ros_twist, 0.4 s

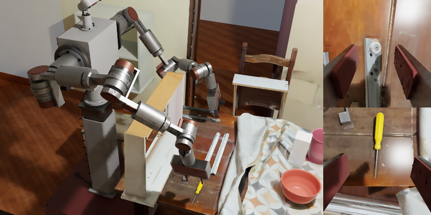R 652 -342 131, 9 38 -92, 100 -4 9, 60. L 618 272 61, 25 2 -97, 8 -100 0, 38. Camera 906 -1477 1296, -28 78 -56, 94 34 0

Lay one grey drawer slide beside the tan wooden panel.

right_twist: {linear: {x: 0.000, y: 0.000, z: 0.000}, angular: {x: 0.00, y: 0.00, z: 0.00}}
right_gripper: {position: 0.059}
left_twist: {linear: {x: 0.009, y: 0.002, z: -0.013}, angular: {x: 0.00, y: 0.00, z: 0.00}}
left_gripper: {position: 0.037}
